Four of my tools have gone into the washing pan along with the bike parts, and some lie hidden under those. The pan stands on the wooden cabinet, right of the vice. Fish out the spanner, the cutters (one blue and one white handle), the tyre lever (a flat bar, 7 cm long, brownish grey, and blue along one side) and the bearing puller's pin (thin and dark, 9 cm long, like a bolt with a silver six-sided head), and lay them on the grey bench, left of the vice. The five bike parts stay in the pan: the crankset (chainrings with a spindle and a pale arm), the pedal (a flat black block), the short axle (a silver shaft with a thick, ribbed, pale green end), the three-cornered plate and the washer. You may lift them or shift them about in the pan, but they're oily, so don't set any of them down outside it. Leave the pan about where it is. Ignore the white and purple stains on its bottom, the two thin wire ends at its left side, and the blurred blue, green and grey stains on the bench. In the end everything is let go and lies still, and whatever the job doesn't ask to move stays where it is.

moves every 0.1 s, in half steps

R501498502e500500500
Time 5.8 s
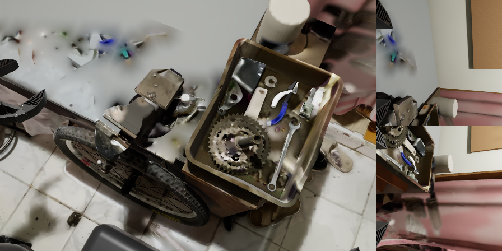C572 R589656244507524597600503492095e517683163 L419656330566527570572503431095e366678217

R501496508e503500501
R501490517504500498500e507498501
R501484528505500498500e510498502
R502482534505500498500e514496502
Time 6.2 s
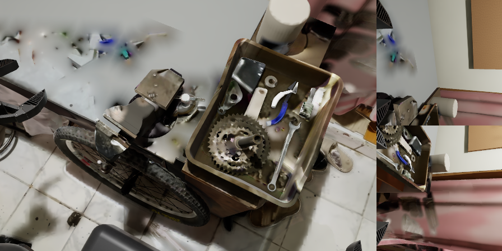C572 R590654248508522597600502491095e519682163 L419656330566527570572503431095e366678217

R501478541508498499500e519496504
R500478548508498499500e521496504
R499474553508500499500e524494505
R495472559509500500500e527492506
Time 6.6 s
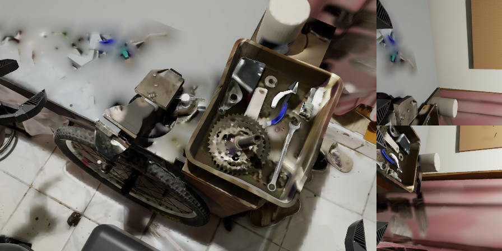C572 R590649258508516598600502491095e523681164 L419656330566527570572503431095e366678217

R493472562507498501500e529492507
R489476564508498503500e532490508
R485476566508500503500e531490506
R484480566504500505500e533488505
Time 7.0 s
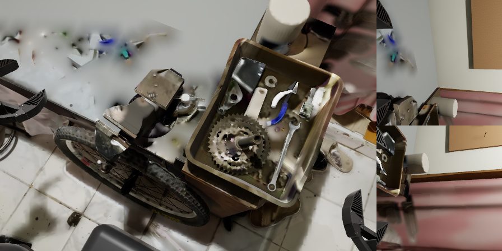C572 R588644271508511599599505491095e529679165 L419656330566527570572503431095e366678217

R479480566502500505500e536486508
R478488564501502508500e534484507
R473496562500502509500e533484505
R471504559498502510500e533482505
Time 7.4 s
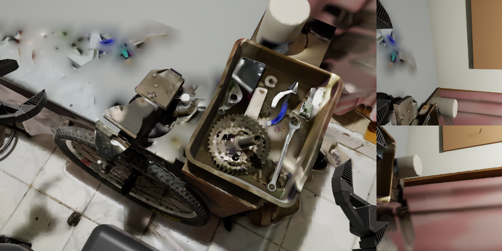C572 R584642283510510599599511489095e536676166 L419656330566527570572503431095e366678217

R470510555493502510500e534482507
R467516550491504510500e536480506
R467524543489504509500e533478505
R466534537484504509500e533478505
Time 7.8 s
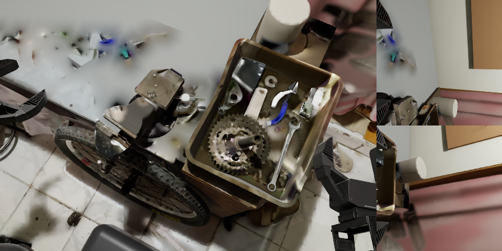C572 R577646293512518598597517485095e543672167 L419656330566527570572503431095e366678217

R469540529483506510500e534476507
R470546522480506509500e531476506
R472552515477506508500e530476504
R472554506476508504500e528476505
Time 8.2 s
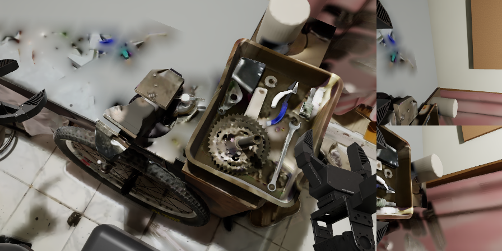C572 R572655296516533593595521476095e550667168 L419656330566527570572503431095e366678217

R475558498473508503500e525476502
R478560490473506503500e525476502
R484558483474508501500e522478501
R485558476472508501500e520478500
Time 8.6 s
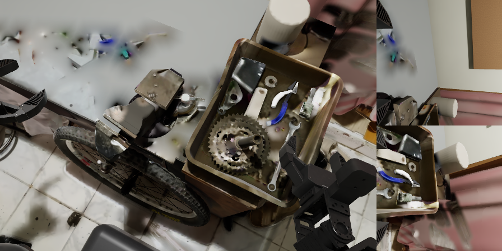C572 R568667294521551584593517467095e554662168 L419656330566527570572503431095e366678217

R488554473474506501500e520478500
R495548469475506498500e518478501
R494546468475506498500e516480502
R497540469477506497500e516482502
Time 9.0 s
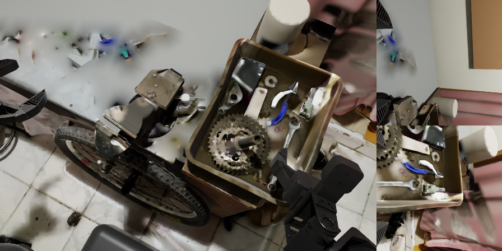C572 R566676288525563573591511460095e558659168 L419656330566527570572503431095e366678217

R499536468479506496500e513484501
R500530470481504496500e511486500
R501524473483504497500e509488500
R502518479488504497500e506490499
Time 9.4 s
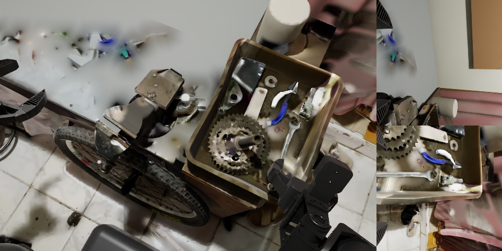C572 R566683281529573562590502456095e560656168 L419656330566527570572503431095e366678217

R502512486493502499500e504494498
R500506491e502496499
R502504495e502498499
hold
